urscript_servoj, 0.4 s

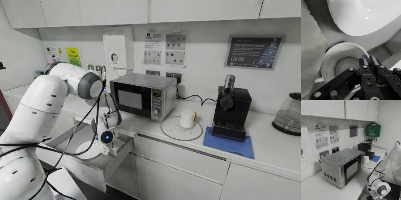R joints 1 37 25 -128 127 145 -132, 468 349 -137, 31 77 -56, -55 62 56, 9. Camera 38 -539 580, 67 61 -42, 67 -74 -1
servoj([0.0185, 0.6456, 0.4405, -2.2402, 2.2106, 2.5344, -2.3018])
rq_move(229)

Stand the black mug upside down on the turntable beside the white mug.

servoj([0.0370, 0.6276, 0.4585, -2.2382, 2.2190, 2.5526, -2.2887])
rq_move(254)
